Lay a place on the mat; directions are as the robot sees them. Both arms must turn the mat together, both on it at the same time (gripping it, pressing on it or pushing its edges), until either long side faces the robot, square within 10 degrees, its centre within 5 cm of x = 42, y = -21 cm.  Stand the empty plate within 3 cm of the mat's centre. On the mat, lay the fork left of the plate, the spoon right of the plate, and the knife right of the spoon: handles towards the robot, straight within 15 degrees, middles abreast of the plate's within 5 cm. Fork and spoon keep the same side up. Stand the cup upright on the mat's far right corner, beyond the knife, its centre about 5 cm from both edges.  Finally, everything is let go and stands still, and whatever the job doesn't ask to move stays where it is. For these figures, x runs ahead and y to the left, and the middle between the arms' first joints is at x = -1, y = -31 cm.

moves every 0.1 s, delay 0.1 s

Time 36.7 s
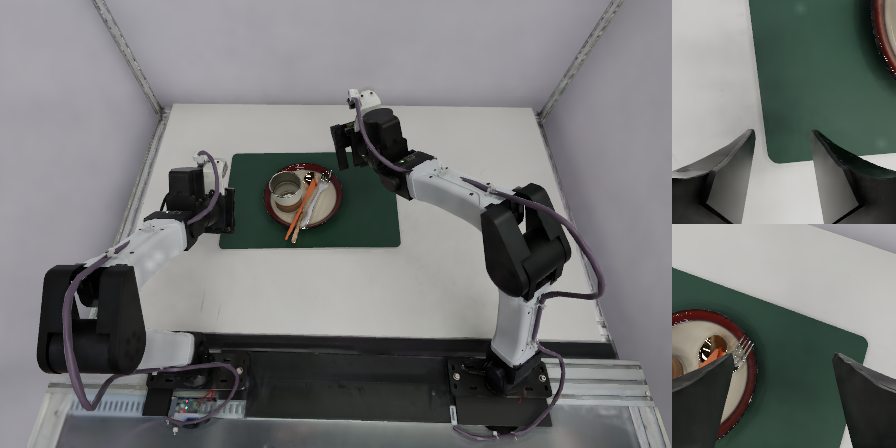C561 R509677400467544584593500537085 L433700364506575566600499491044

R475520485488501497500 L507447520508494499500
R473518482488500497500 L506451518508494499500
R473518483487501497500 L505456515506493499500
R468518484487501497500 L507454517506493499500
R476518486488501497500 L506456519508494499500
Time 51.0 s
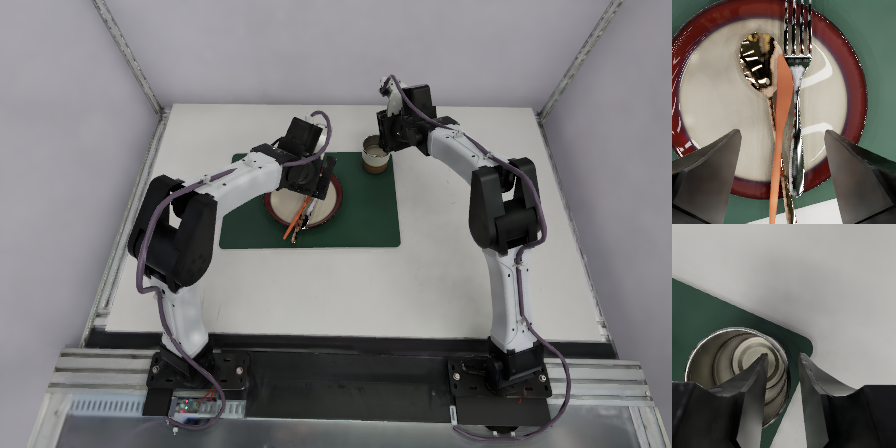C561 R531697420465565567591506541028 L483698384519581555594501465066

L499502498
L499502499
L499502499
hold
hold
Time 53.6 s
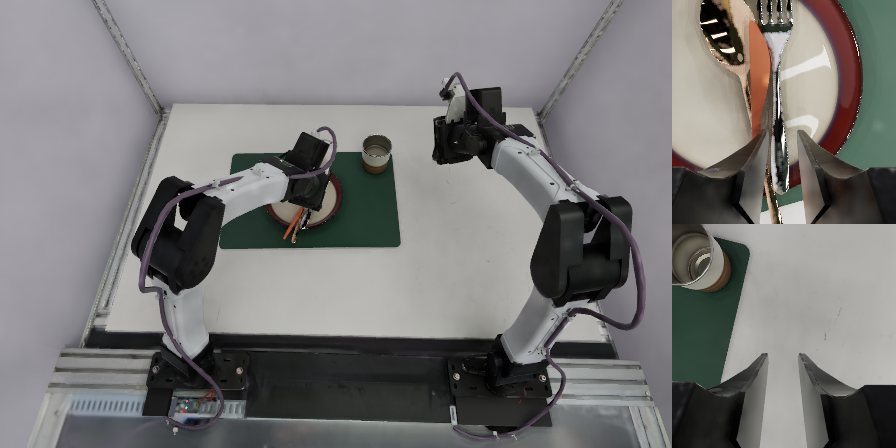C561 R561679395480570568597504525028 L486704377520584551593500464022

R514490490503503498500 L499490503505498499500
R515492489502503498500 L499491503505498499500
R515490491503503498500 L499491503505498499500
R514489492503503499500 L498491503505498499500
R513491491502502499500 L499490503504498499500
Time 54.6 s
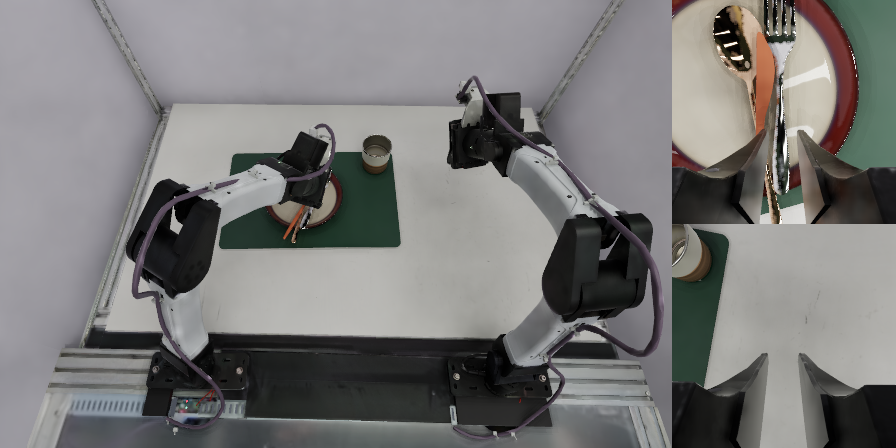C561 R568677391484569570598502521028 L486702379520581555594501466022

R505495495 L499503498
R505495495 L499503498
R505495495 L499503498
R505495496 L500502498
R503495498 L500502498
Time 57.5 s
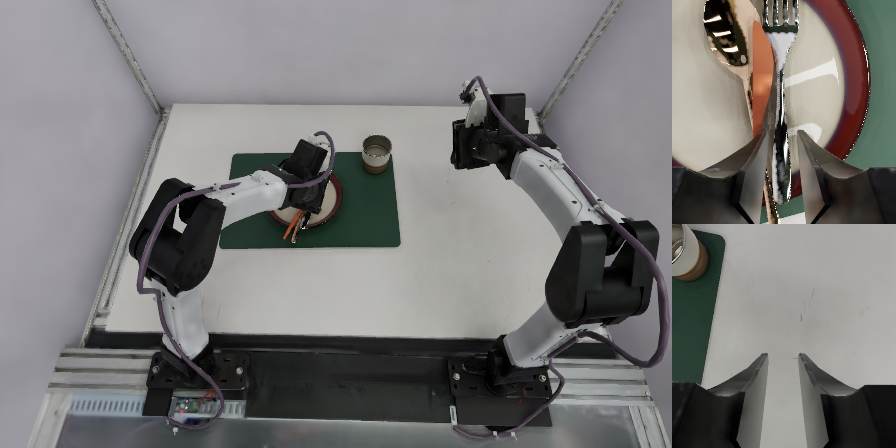C561 R569675389485568571598500520028 L485706378519581555594501466022

L501508501
L501505501
hold
hold
hold
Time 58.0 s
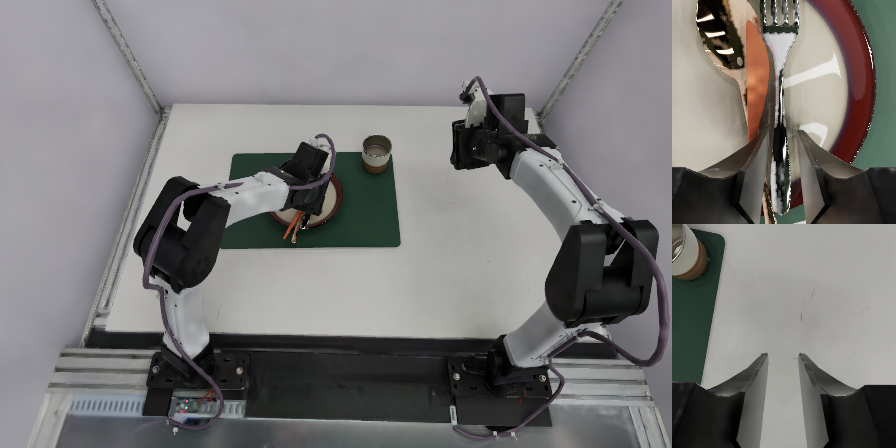C561 R569675389485569571598500520028 L485709378519582555594501466022

hold
hold
L500499500500500500479
L500499500500500500479
L500499500500500500488
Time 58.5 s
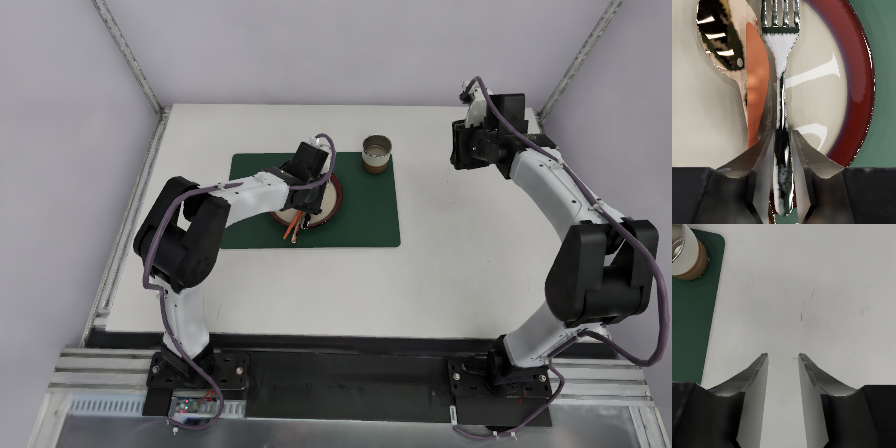C561 R569675389485569571598500520028 L485709378519581555594501466013

L500499500500500500490
L500499500500500500490
L500499500500500500490
L502497499
L505495498
L505487498
L504480499
L501470500
L500460502
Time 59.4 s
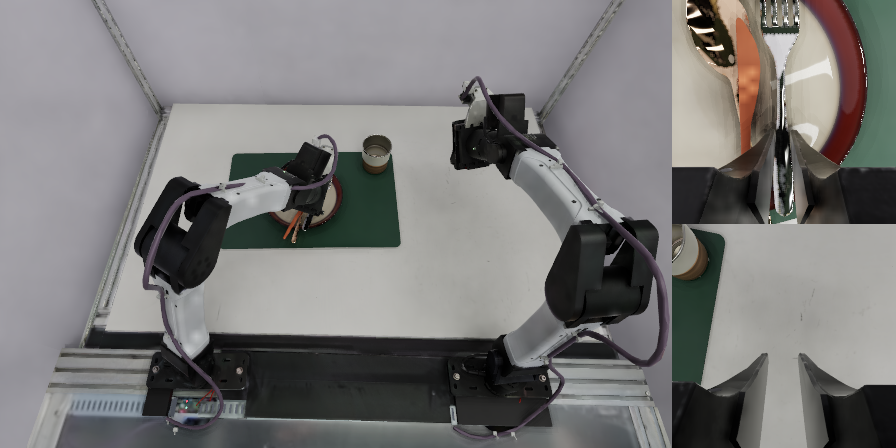C561 R569675389485569571598500520028 L486708377519582553594501465011

L501463503
L501468503503499498490
L500474502503499498490
L500479502503499498490
L501480503503500498490
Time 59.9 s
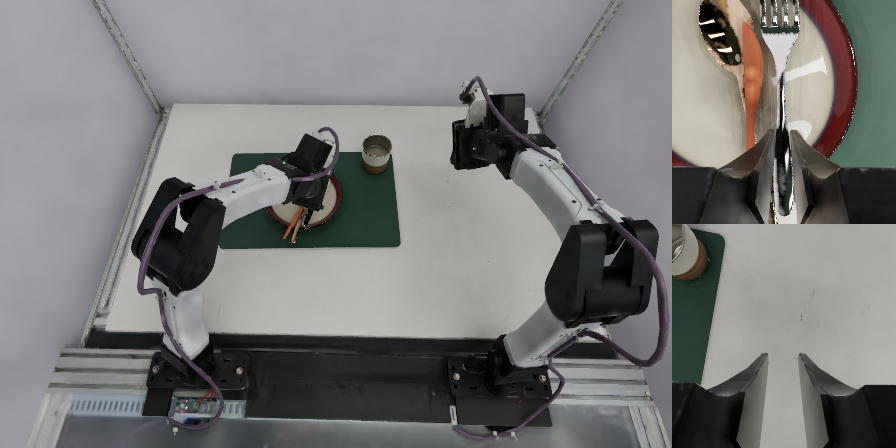C561 R569675389485569571598500520028 L487704377518583552594501465011

L501479504504500498490
L502480504504500498490
L502484504503500498490
L501492503
hold
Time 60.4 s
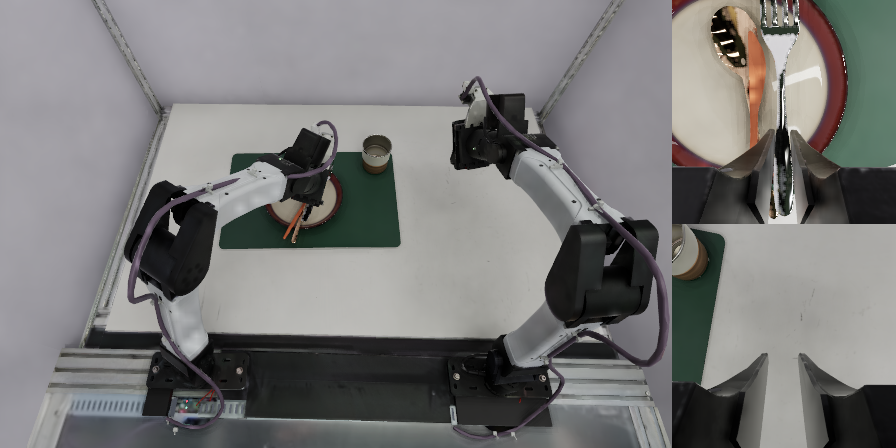C561 R569675389485569571598500520028 L487698378520581555594500465011

L498505499
L498505499
L499505499
L499505499
L500504499
L499504500
L500504499
L500504499
L500504499
L499504500
L499504500
L500504499
L500504499
L485504499500495501490
L469503500500491500490
L464503499500490500490
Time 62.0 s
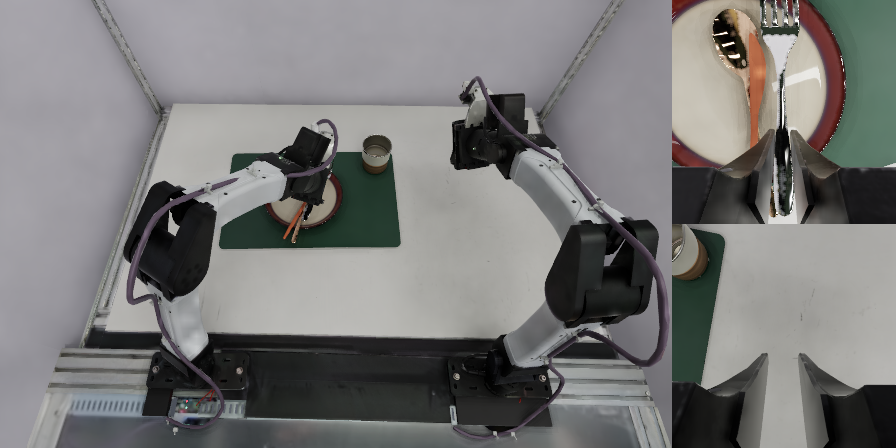C561 R569675389485569571598500520028 L486699377520582554594501465011

L454496502501486500490
L453486506504485498490
L452481506506484498490
L462483505506487499490
L461486505505486499490
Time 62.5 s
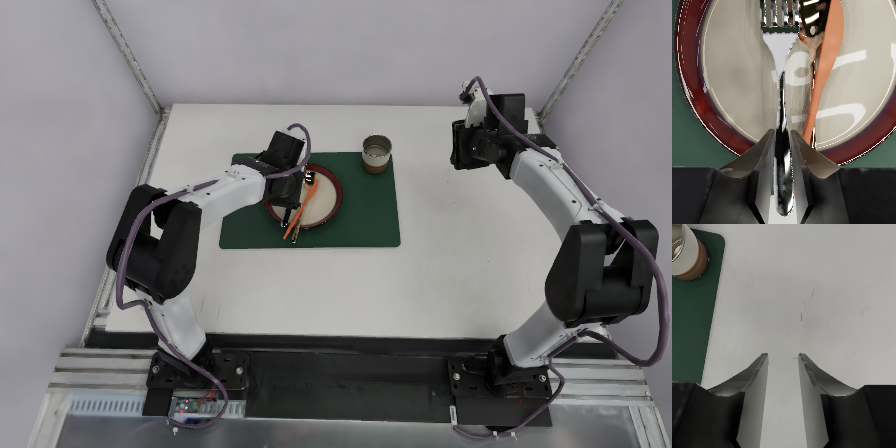C561 R569675389485569571598500520028 L471702376511584553598501479011

L459489504505486500490
L451490503504484500490
L458489503505486500490
L461495504505488500490
L465502503505491500490
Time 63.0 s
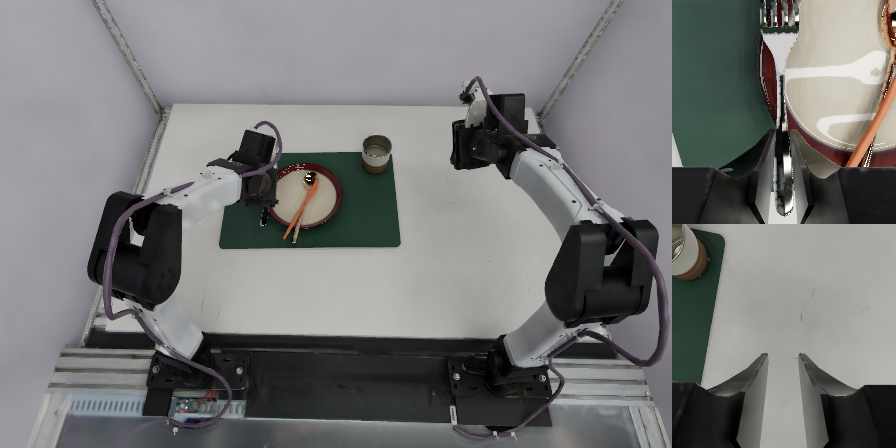C561 R569675389485569571598500520028 L457701377503584554600501493011

L465507503505492500490
L470504504505493500490
L483503506506496500490
L493503507506499500490
L497506505505500500490
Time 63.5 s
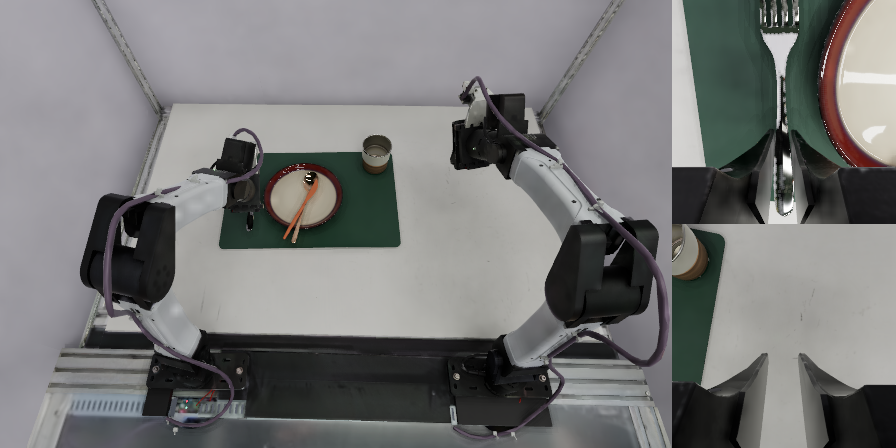C561 R569675389485569571598500520028 L447706376498584554600501503011

L496508504504500500490
L496510503
L496511502
L496511502
L496511501
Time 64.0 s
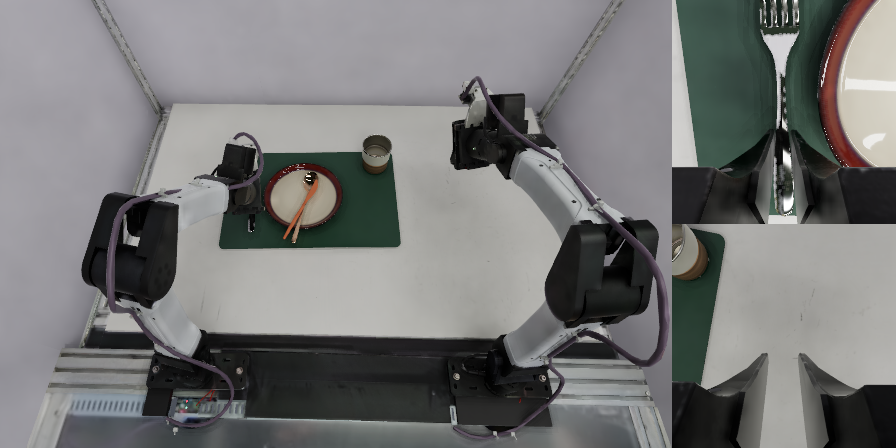C561 R569675389485569571598500520028 L447709377498582557600500503011

L496511502
L496508501
L496506501
L495503501
L495502500
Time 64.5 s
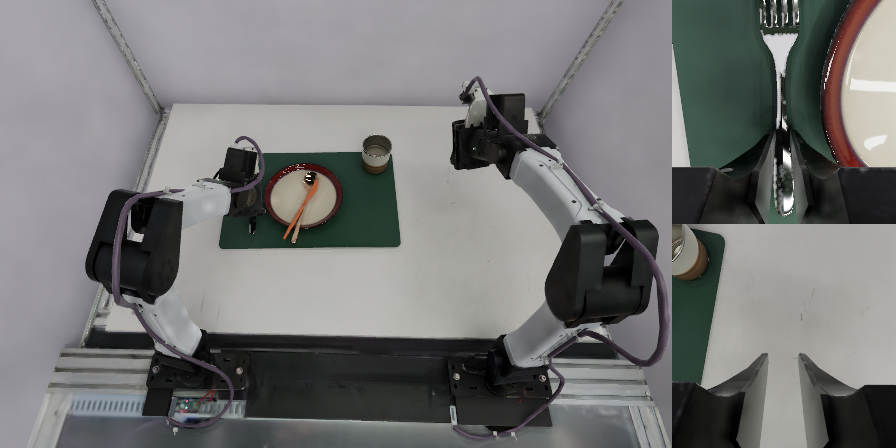C561 R569675389485569571598500520028 L447711377499582558600500503011

L495502500
L495503499500500501514
L496502499500500501514
L497501500500500501513
L498501499
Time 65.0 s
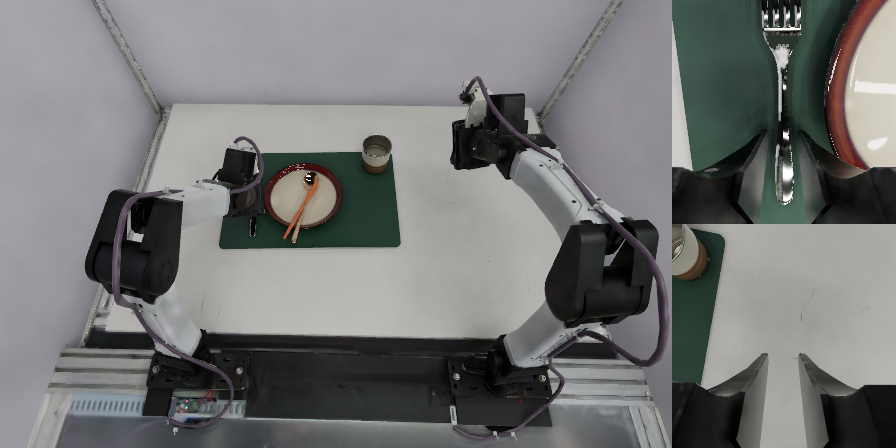C561 R569675389485569571598500520028 L446712378498581558600500503023

hold
hold
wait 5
L499487500
L500474500
L505454501501502500500
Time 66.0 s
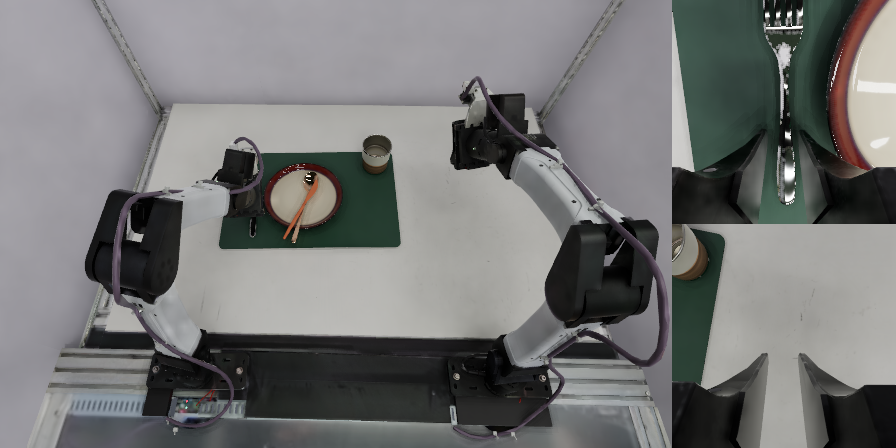C561 R569675389485569571598500520028 L446712377498582558600500503024

L512434505504505499500
L527435512509509498500
L540449512510513498500
L550469508509516498500
L539484503505513499500
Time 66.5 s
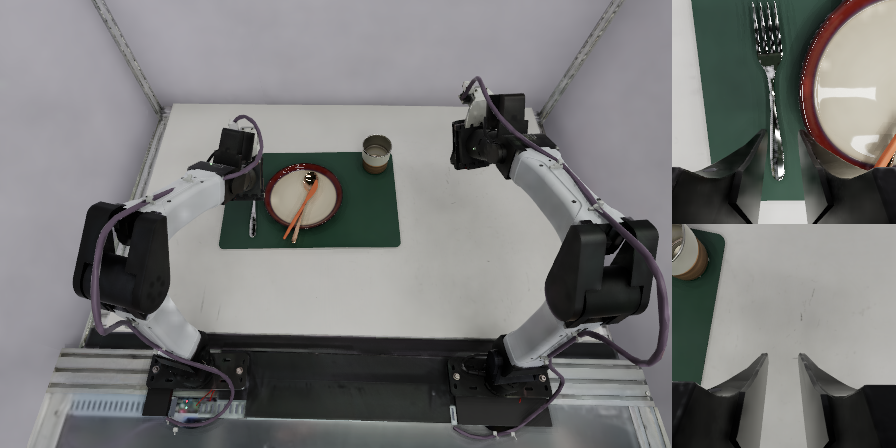C561 R569675389485569571598500520028 L449697380501578562600500499024

L539483509507513498511
L542481515509513497511
L552479520512515496507
L546481518511513496500
L544485517511513496500
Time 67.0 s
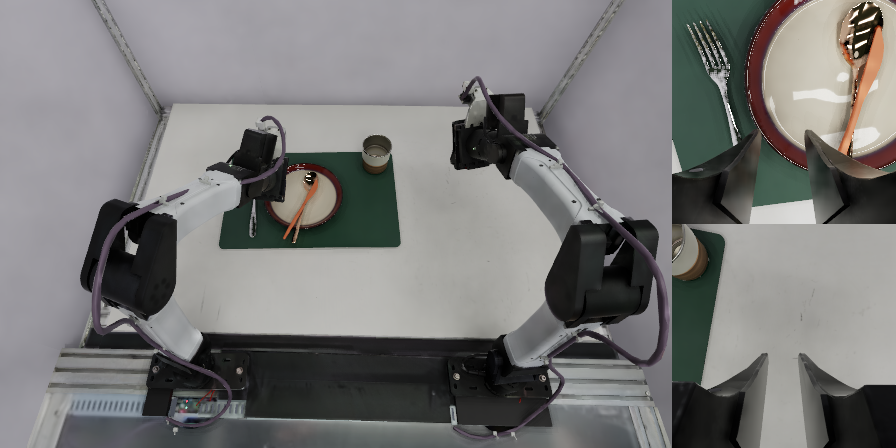C561 R569675389485569571598500520028 L464695381511575565598501482034

L538488517510511496500
L538490517510511496500
L538491516510511496500
L536488514509510496500
L530488513509509496500
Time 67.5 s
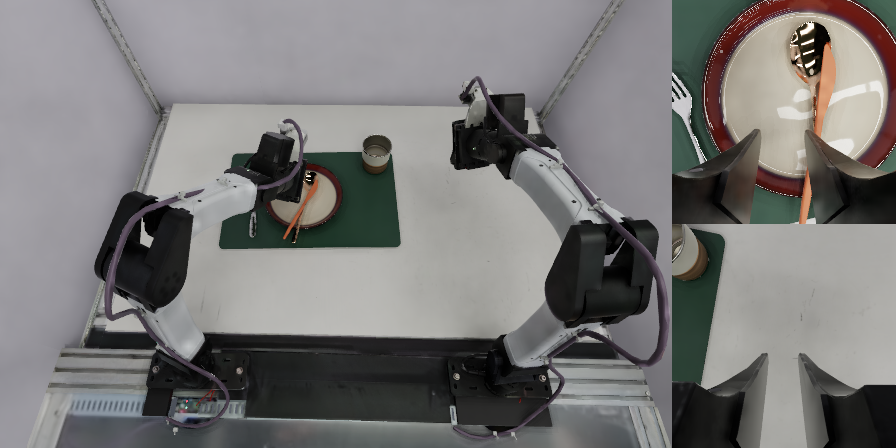C561 R569675389485569571598500520028 L472697383518572567596501472034

L524490512508507496500
L522492511508507496500
L521495509507507496500
L520498506506507497500
L519502503504507497500
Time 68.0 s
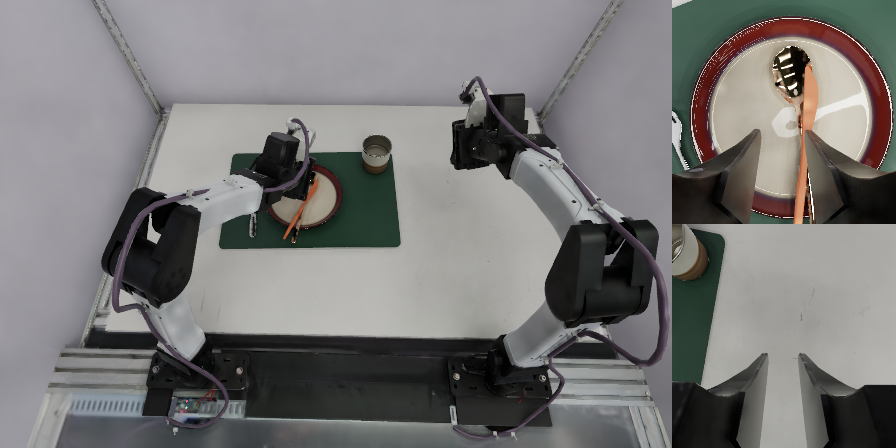C561 R569675389485569571598500520028 L477697387524566571594502466034

L517503501503506498500
L515501500502505498500
L514499499502504498500
L513497499502504498500
L513497499502504498500
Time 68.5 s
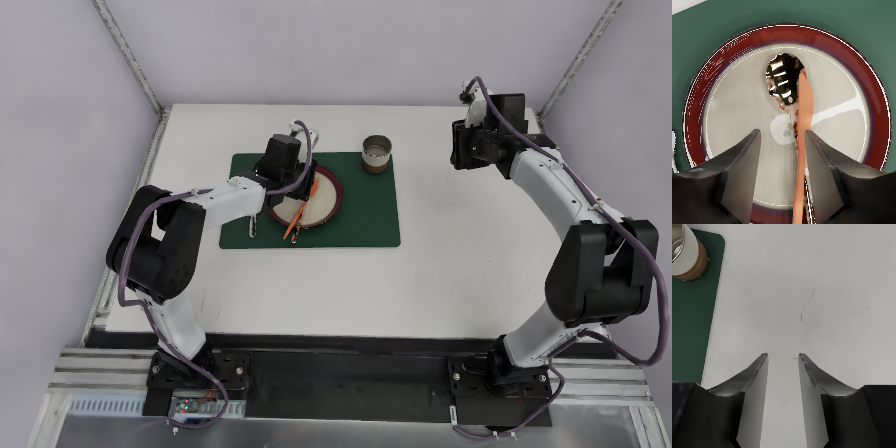C561 R569675389485569571598500520028 L479698387526565571593502464034

L512498498502504498500
L511498498501503498500
L507499499
L503499500
hold
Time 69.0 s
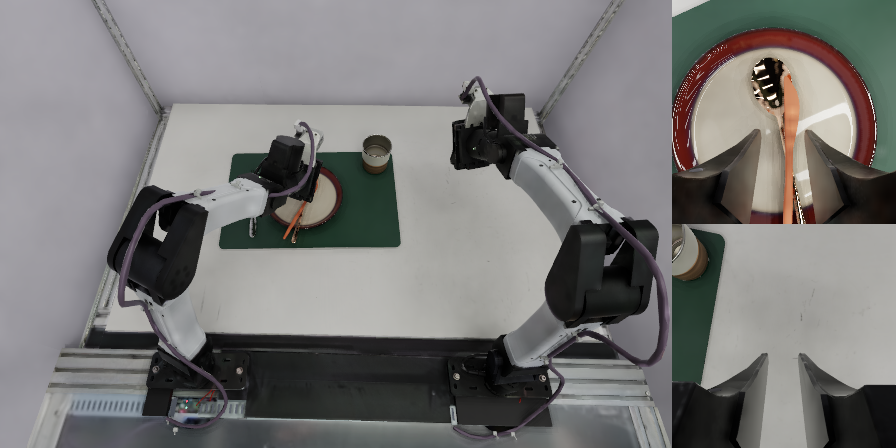C561 R569675389485569571598500520028 L482698387530564571592501461034

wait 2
L501506501
L503512501
L503512501
L502515499
L500513499
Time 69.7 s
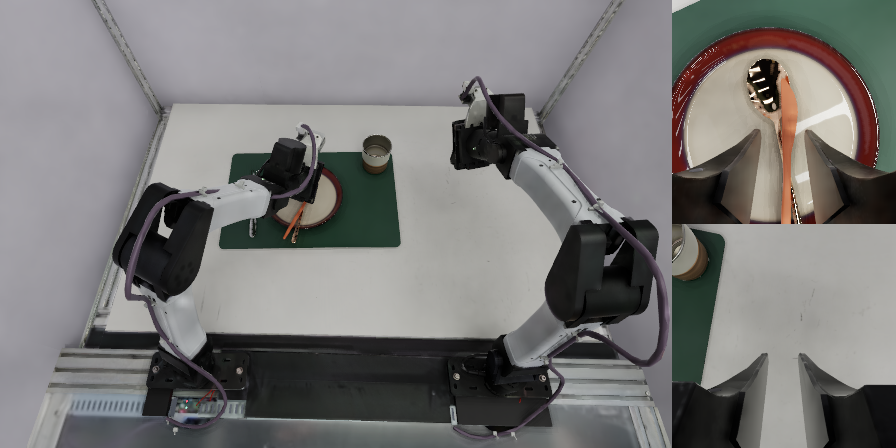C561 R569675389485569571598500520028 L483700387530564571592501461034

L500512500
L500510500
L500508500
L499508500
L499509499
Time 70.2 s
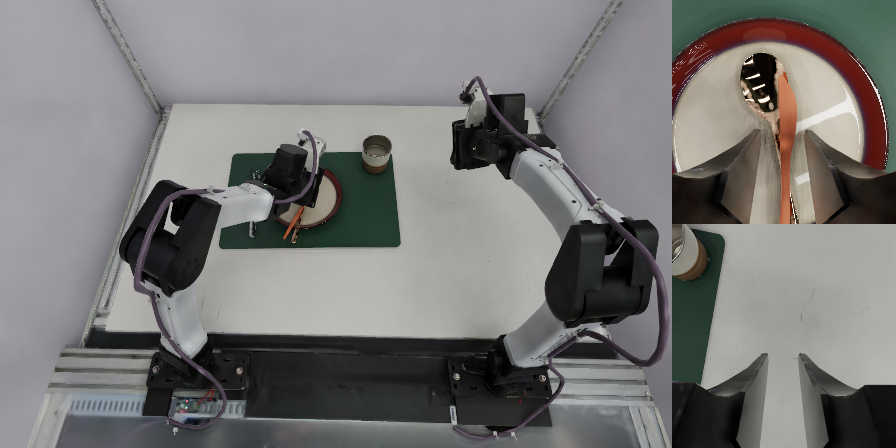C561 R569675389485569571598500520028 L483705387530564571592501460034

L499511499
L499508499
L499504499
hold
hold
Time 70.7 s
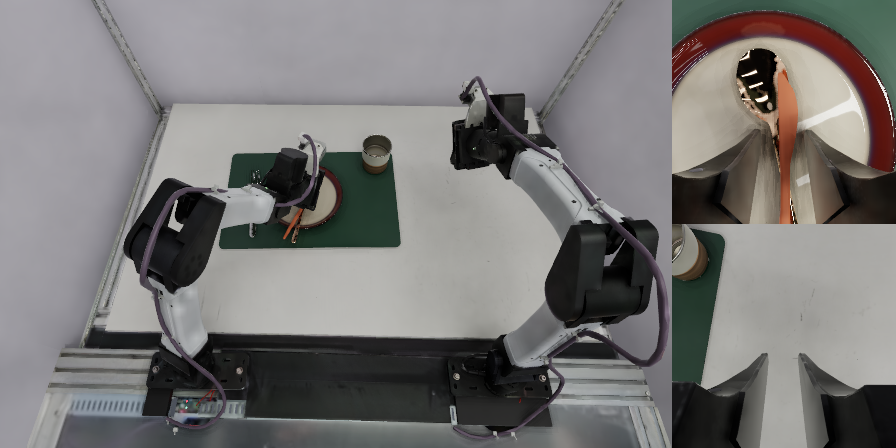C561 R569675389485569571598500520028 L483707387530564571592501460034

L499501499
L499501498
L499501499
hold
hold
hold
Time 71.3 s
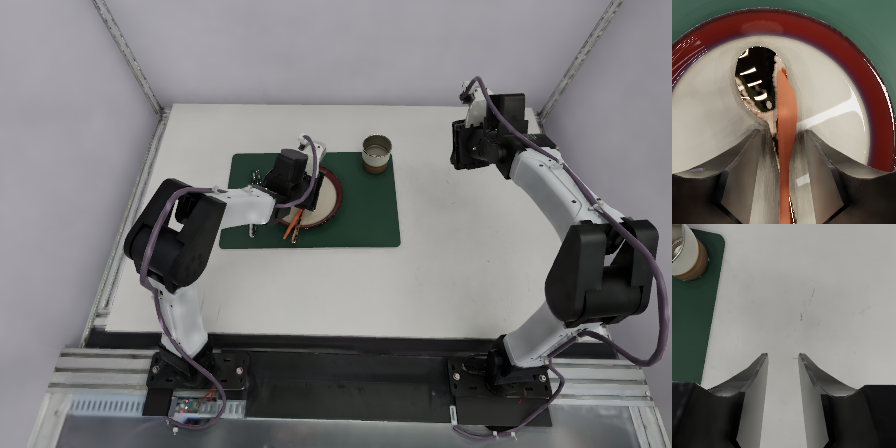C561 R569675389485569571598500520028 L483708387530564571592501460034

L500499500500499500466
L500499500500499500466
L500499500500499500479
L499499500500499500490
L498499500500499500490
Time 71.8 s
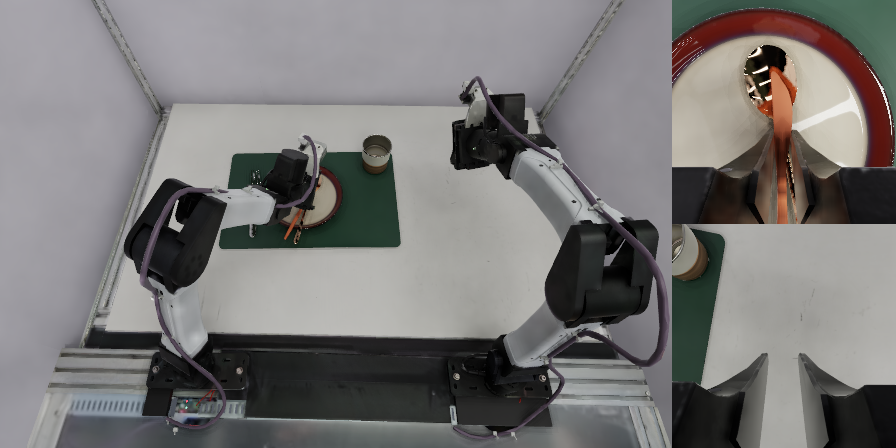C561 R569675389485569571598500520028 L483708387530564571592500460012

L498499500500500500490
L499491500
L499483500
L499472500
L499462501
L501461504
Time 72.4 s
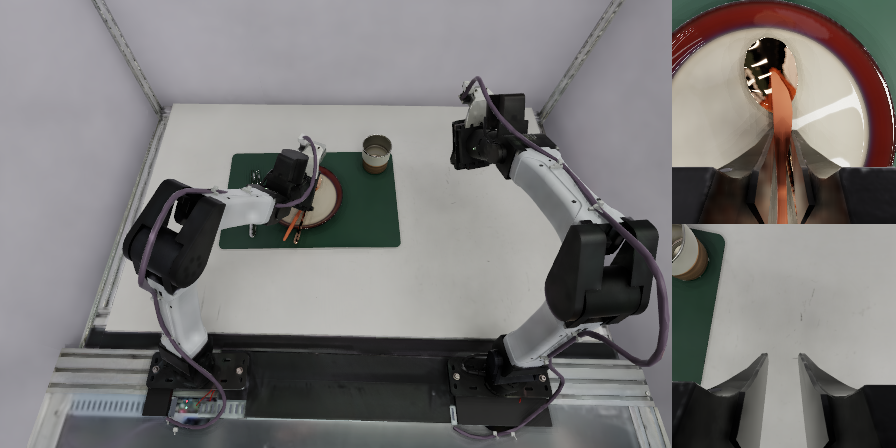C561 R569675389485569571598500520028 L483707385530566569592500461012

L502466506504500499490
L501477505503500499490
L500486503
L501486503
L501485504
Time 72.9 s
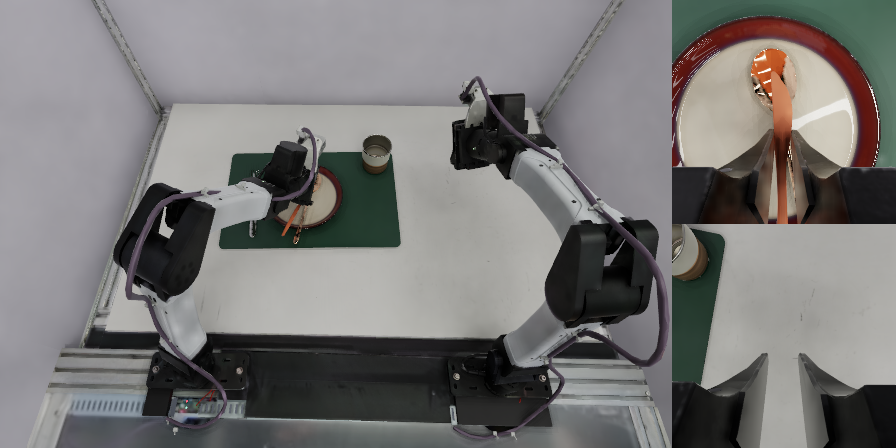C561 R569675389485569571598500520028 L483702386530565570592500461012

L502485505
L502485505503500499490
L501489504
L500496502
hold
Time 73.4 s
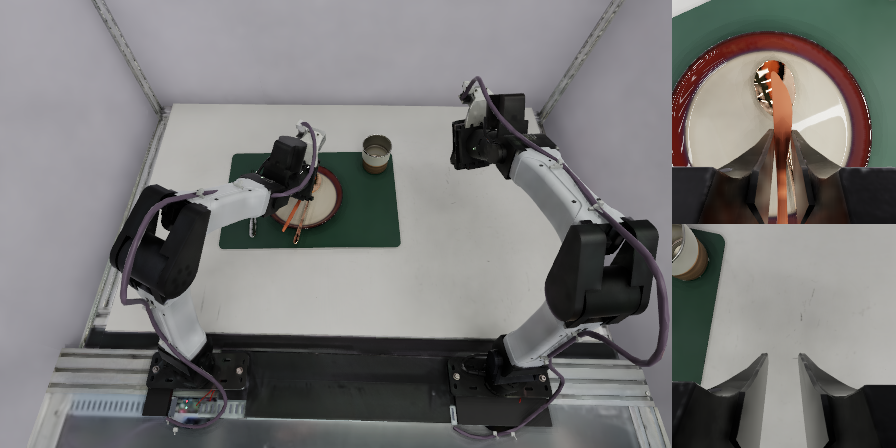C561 R569675389485569571598500520028 L483698387530563571592500461012

L499503499
L499503499
L500503500
L500503500
L500503500
L500503500
L500502500
L500502500
L500502500
L515502500500496500490
L530502501500492500490
L536502502499490500490
L540505501498487500490
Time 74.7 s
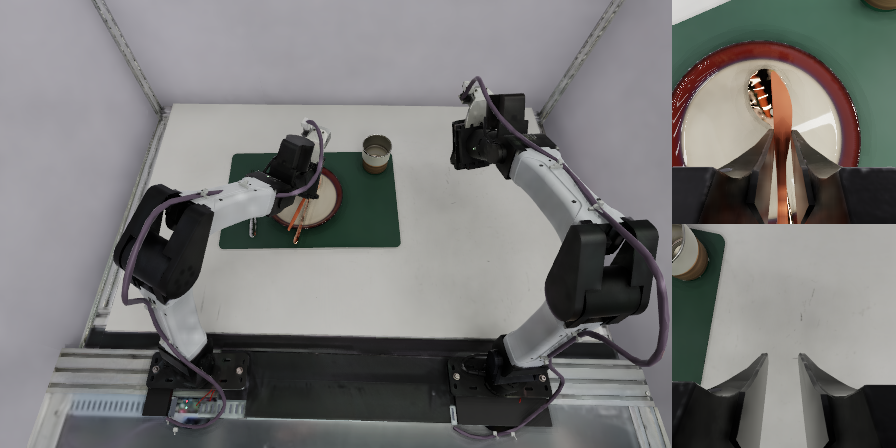C561 R569675389485569571598500520028 L489696388528562573593501463012

L534509501497483500490
L534510501497481501490
L521511500497484501490
L522512499497484501490
L522512499497483502490
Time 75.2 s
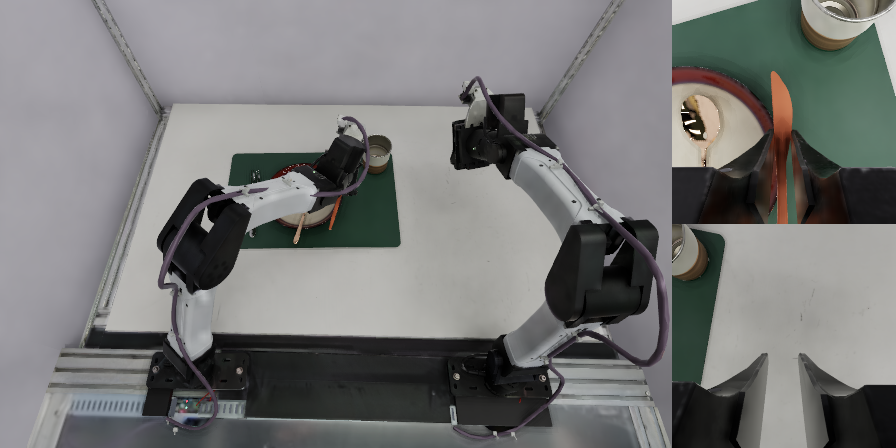C561 R569675389485569571598500520028 L506695389521561576596500473012

L521510502498484502490
L525511500497484502490
L526513495496484503490
L526520499497485503490
L521529499497488503490
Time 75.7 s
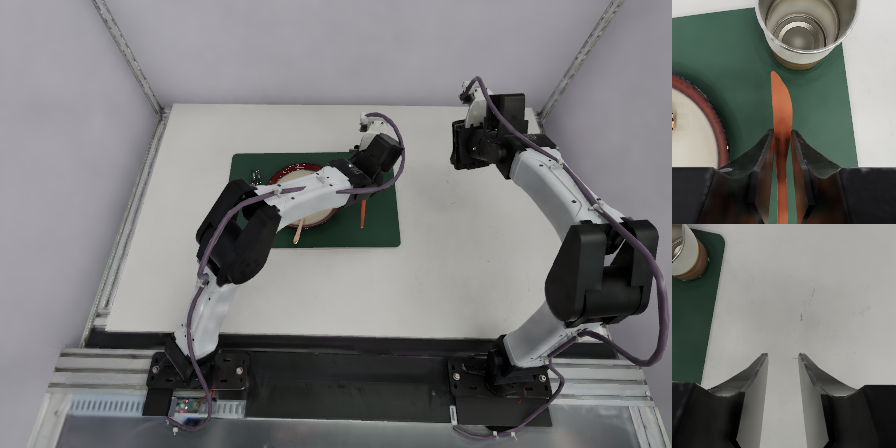C561 R569675389485569571598500520028 L518694390510561579599499488012

L512535497496490505490
L501537499496492505490
L495532502498494504490
L492527501499496503490
L492523502499497502490
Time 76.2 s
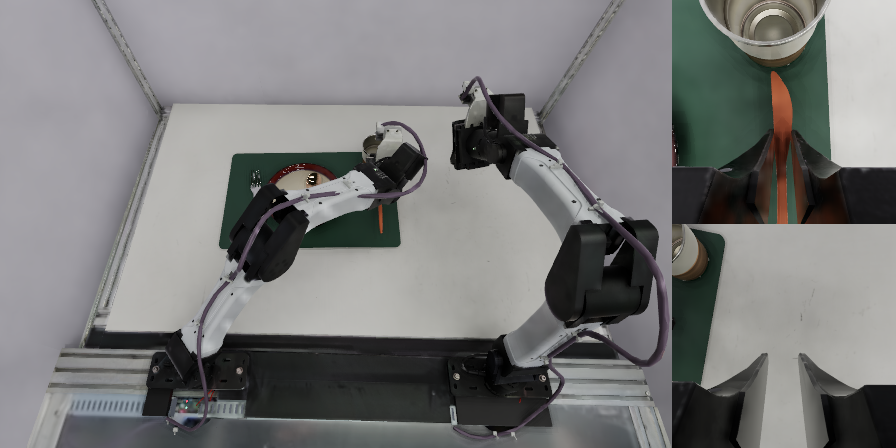C561 R569675389485569571598500520028 L527702391503563578600500496012

L493524502499497502490
L492528501499497503490
L493530499499497503490
L492531498499497503490
L492530499499497503490
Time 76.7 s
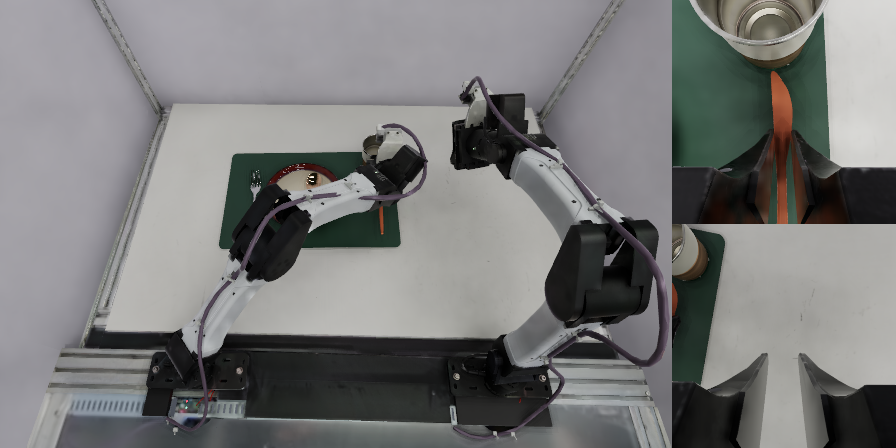C561 R569675389485569571598500520028 L528704391503562578600499496012

L491526499499497503490
L491522499499497503490
L491520499499497503490
L491519499499497503490
L491519498498497503490
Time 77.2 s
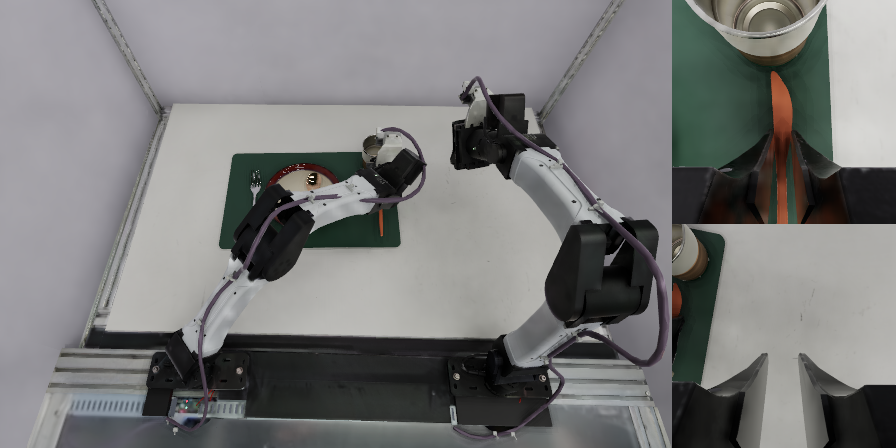C561 R569675389485569571598500520028 L528707392503562578600499496012

L491519498498497503514
L492518498498498503514
L494513498499499502513
L497506499
hold
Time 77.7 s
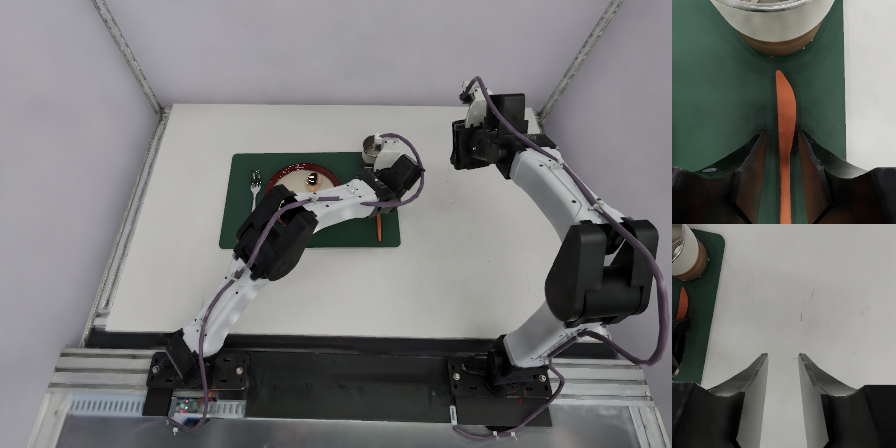C561 R569675389485569571598500520028 L526711391500563578600502498024

L498501499
L498501499
L498501498
L498500498
L498501498
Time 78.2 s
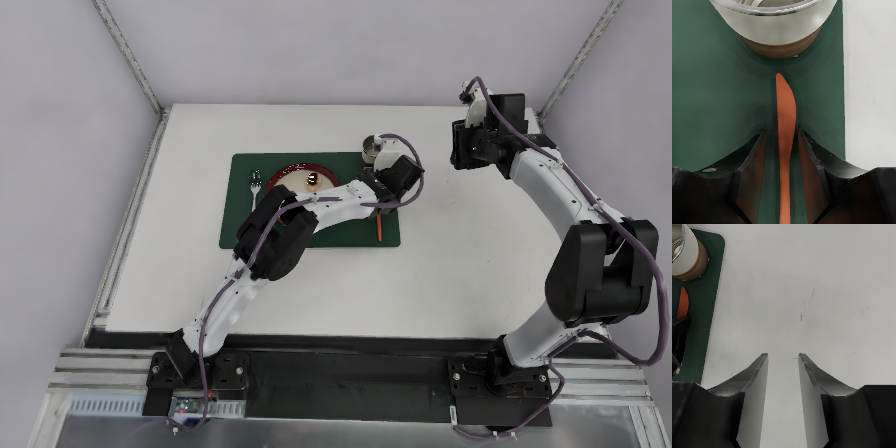C561 R569675389485569571598500520028 L526711391500562579600501499024

L498501498
L498501498
L498501498
L498501498
L498501498
L499501498
L499500498
L498501498
L499500498
hold
L499487499
L500474499
L492456496498501501510
L486439497498502499510
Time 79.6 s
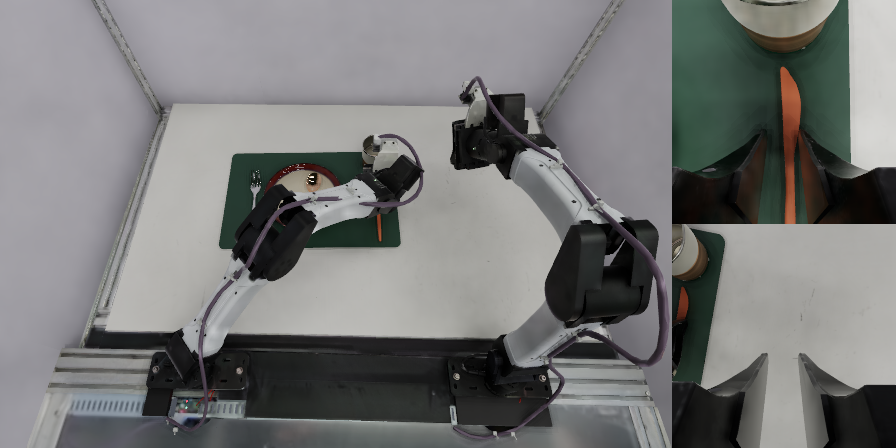C561 R569675389485569571598500520028 L525711390500563577600502498024

L477439496498504497507
L471443498499506495500
L470457498500506495500
L471472497499507496500
L473482495498509496500
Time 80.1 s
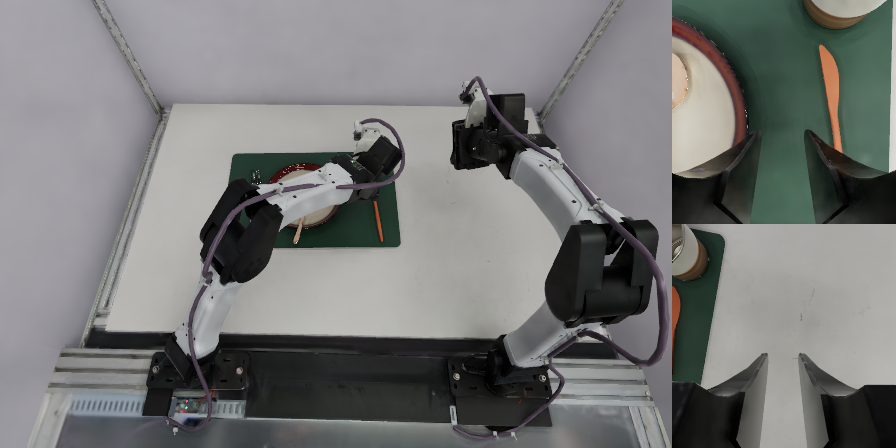C561 R569675389485569571598500520028 L511699384499573568600506494034

L473484494498510496500
L484478501501509494500
L486472505503508493500
L485472505503509493500
L477477500501510494500
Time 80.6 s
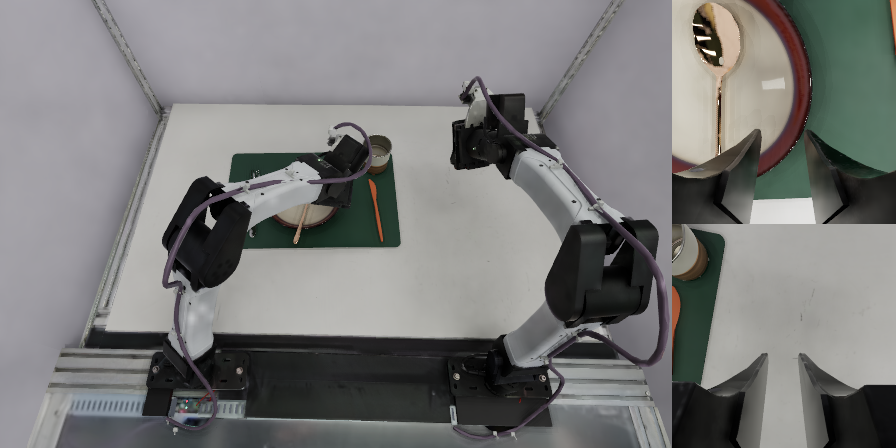C561 R569675389485569571598500520028 L496701377503582558599506486034

L482478504503508494500
L482482504505507494500
L482487503506506495500
L481491502507506495500
L489495511509504494500
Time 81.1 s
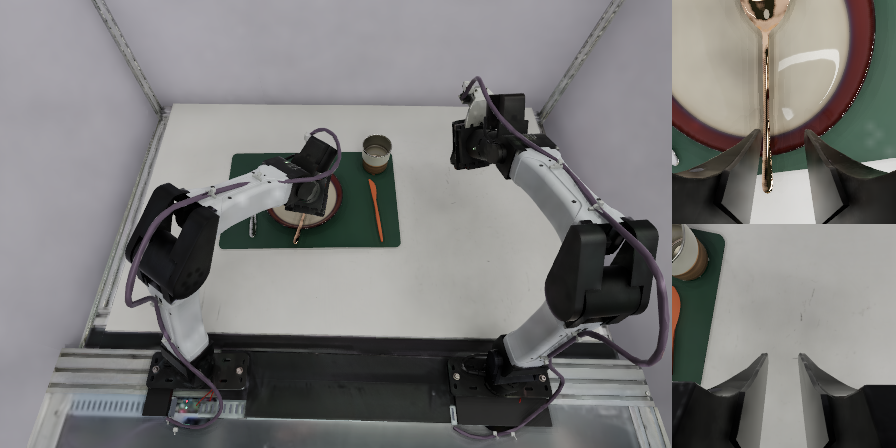C561 R569675389485569571598500520028 L482701370506587550598504481034

L501497519512504494500
L510497523513504494500
L515497524513503494500
L515496525512502494500
L515496525512502494500
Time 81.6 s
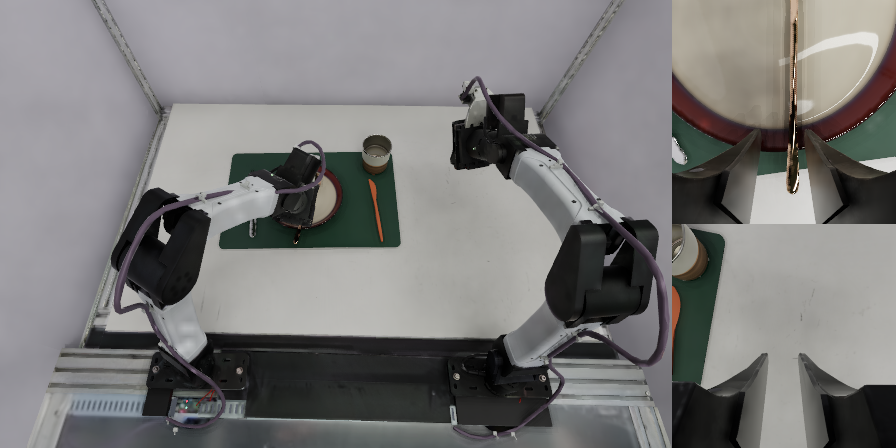C561 R569675389485569571598500520028 L477706367508587549598503479034

L514495524511502495500
L513498522510501496500
L512499522509501496500
L512501522509501496500
L511503521509501497500
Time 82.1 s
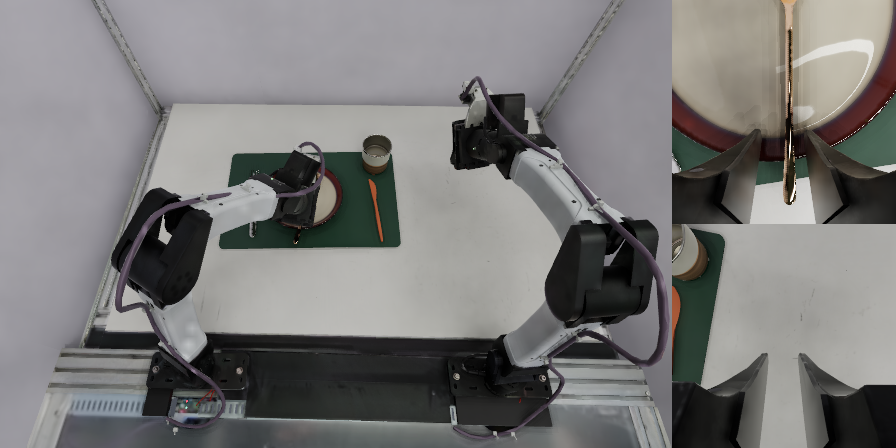C561 R569675389485569571598500520028 L478707368510585551598502478034

L511502521509501497500
L510501519508501497500
L509499517507501498500
L508499516506501498500
L508499516506501498500
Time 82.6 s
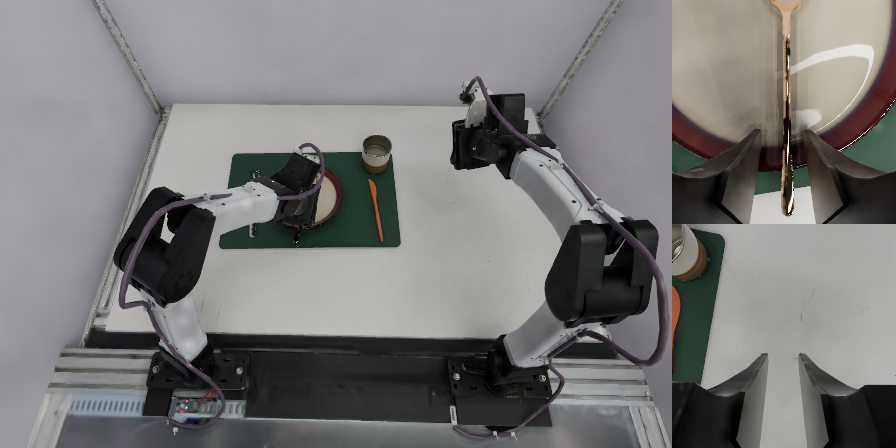C561 R569675389485569571598500520028 L478709369511584553598501478034

L508499516506501498500
L508499515506501498500
L506499512505501499500
L504499509503500499500
L502499505
